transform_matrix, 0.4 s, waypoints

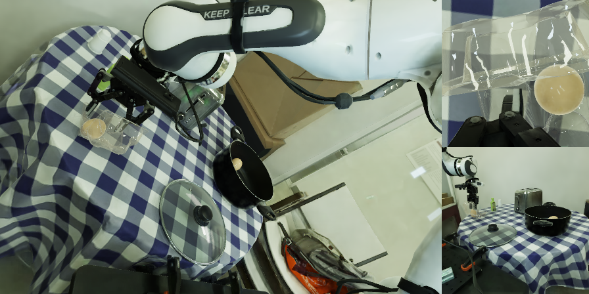R 480 305 71, -17 1 -99, 18 98 -2, 64. Camera 6 495 508, 63 -63 -45, -14 -67 73
matrix: -0.969 0.182 -0.169 0.480 0.183 0.983 0.014 0.305 0.169 -0.017 -0.985 0.071; gripper: 0.064

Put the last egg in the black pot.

matrix: -0.968 0.185 -0.171 0.480 0.185 0.983 0.015 0.309 0.171 -0.017 -0.985 0.046; gripper: 0.063
